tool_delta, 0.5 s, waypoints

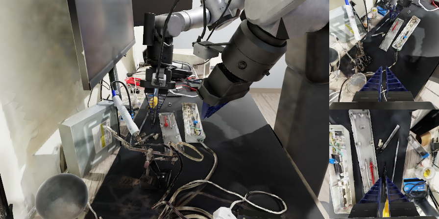R -36 359 796, -8 96 -26, -100 -8 -2, 17. L 95 246 524, -33 82 47, 82 0 57, 13. Camera 406, 0 41 91, 100 1 0

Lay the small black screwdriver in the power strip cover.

R500508499498500500501 L500500500500500500501
